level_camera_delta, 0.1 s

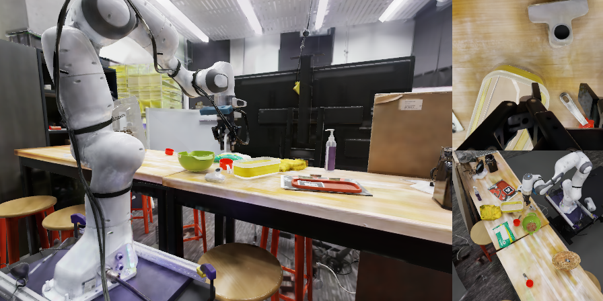R 5 111 946, 5 100 4, -83 2 55, 46. Camera 239, 0 13 99, 100 -1 0

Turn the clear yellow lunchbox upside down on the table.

R566508567492524502499
